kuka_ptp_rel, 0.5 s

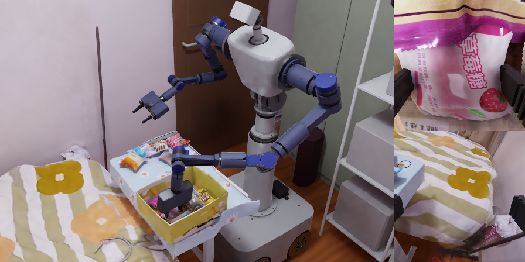R joints -111 67 109 -135 23 32 -10, 444 -437 125, 93 -1 -37, 11 -96 28, 82. L joints 10 91 -33 -42 -55 83 53, 627 208 43, 1 -17 -99, -100 -4 0, 62. Camera 1245 1294 1315, -46 -68 -56, -83 56 0

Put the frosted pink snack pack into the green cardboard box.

L: PTP_REL {A1 -3.85, A2 -0.94, A3 -2.80, A4 -11.48, A5 -0.83, A6 10.26, A7 -9.66}
L: GRIP(81.7)
